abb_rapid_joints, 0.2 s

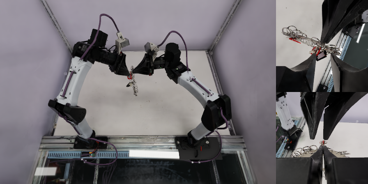R joints 29 92 79 11 -69 1, 286 33 348, -13 99 -2, 99 13 -2, 2. L joints -22 99 122 -79 46 13, 277 71 349, 10 -82 -57, -80 -41 45, 30. Camera -178 8 951, 49 1 -87, 0 -100 -1
T_ROB_R: MoveAbsJ [28.8,91.5,79.1,11.5,-68.8,0.5], vmax, fine, tool0;
T_ROB_R: g_MoveTo 1.7;
T_ROB_L: MoveAbsJ [-21.5,98.7,122.1,-78.6,46.2,12.9], vmax, fine, tool0;
T_ROB_L: g_MoveTo 29.6;

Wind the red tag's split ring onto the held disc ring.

T_ROB_R: g_MoveTo 0.0;
T_ROB_L: MoveAbsJ [-19.8,93.7,112.4,-68.9,49.6,10.6], vmax, fine, tool0;
T_ROB_L: g_MoveTo 28.8;
